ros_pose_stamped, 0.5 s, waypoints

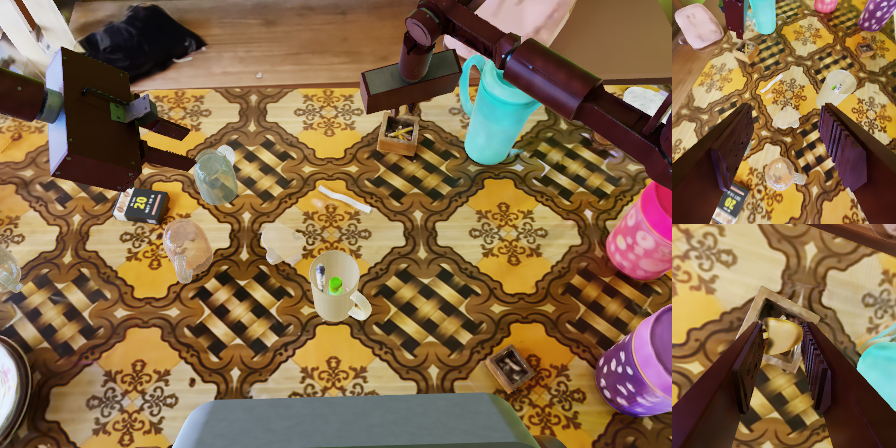R 720 -142 102, 34 -4 -94, 20 -97 11, 24. L 467 200 323, 18 -68 -71, -97 -26 0, 44. Camera 23 8 898, 49 -2 -87, -3 -100 0
right_pose: {position: {x: 0.7200, y: -0.1417, z: 0.1017}, orientation: {x: 0.979, y: 0.111, z: 0.169, w: 0.039}}
right_gripper: {position: 0.0240}
left_pose: {position: {x: 0.4668, y: 0.2004, z: 0.3233}, orientation: {x: 0.733, y: -0.564, z: 0.300, w: 0.231}}
left_gripper: {position: 0.0444}

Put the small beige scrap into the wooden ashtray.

right_pose: {position: {x: 0.7206, y: -0.1422, z: 0.0905}, orientation: {x: 0.978, y: 0.111, z: 0.171, w: 0.038}}
right_gripper: {position: 0.0195}
left_pose: {position: {x: 0.4665, y: 0.2005, z: 0.3232}, orientation: {x: 0.734, y: -0.563, z: 0.300, w: 0.233}}
left_gripper: {position: 0.0450}
